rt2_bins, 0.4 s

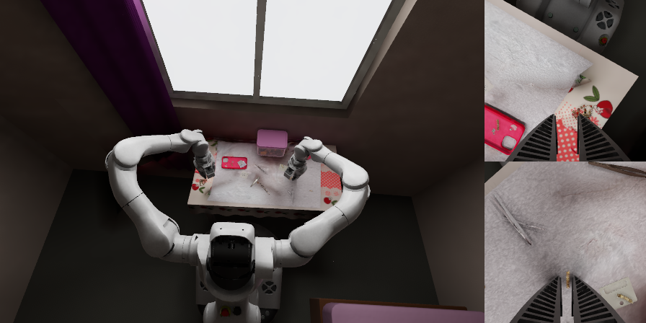R 492 -293 16, 0 1 -100, 64 77 0, 15. L 445 174 115, 0 0 -100, -47 88 0, 29. Camera -126 -44 1389, 46 3 -89, 4 -100 -1

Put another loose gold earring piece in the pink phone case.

0 128 128 126 128 128 128 221 128 128 128 128 128 128 190
